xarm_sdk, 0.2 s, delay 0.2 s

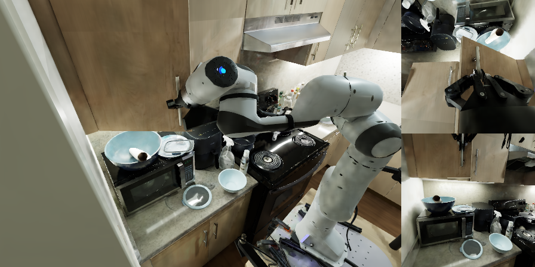R 539 349 724, 78 -21 -59, 24 97 -2, 13. Camera 0 730 1061, 60 -55 -58, -67 -74 0
arm.set_servo_cartesian([539.3, 348.5, 724.0, -178.3, 53.5, 167.3])
arm.set_gripper_position(128)

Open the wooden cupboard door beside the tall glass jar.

arm.set_servo_cartesian([489.8, 411.7, 723.3, -180.0, 57.0, 160.8])
arm.set_gripper_position(4)
